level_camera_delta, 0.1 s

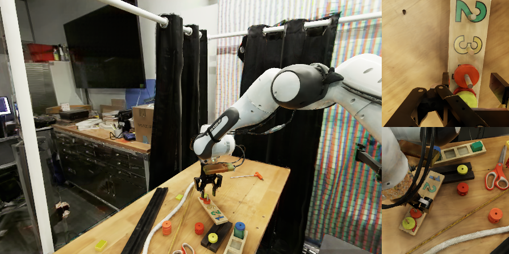R 69 538 781, -2 99 -13, -94 -7 -34, 52. Camera 597, -1 24 97, 100 3 0

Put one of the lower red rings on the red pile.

R496516504502500500501
